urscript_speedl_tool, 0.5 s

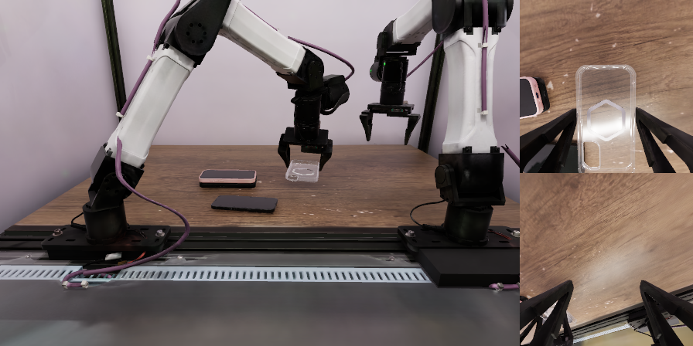R 335 179 813, 0 100 -1, 84 -1 -54, 88. L 112 234 760, 4 93 36, 98 3 -21, 75. Camera 303, 0 32 95, 100 0 0

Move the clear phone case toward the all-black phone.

speedl(in_tool([0.000, 0.000, 0.000, 0.00, 0.00, 0.00]), a=5) # right
rq_move(0) # right
speedl(in_tool([-0.031, 0.012, 0.053, 0.00, 0.00, 0.01]), a=5) # left
rq_move(67) # left
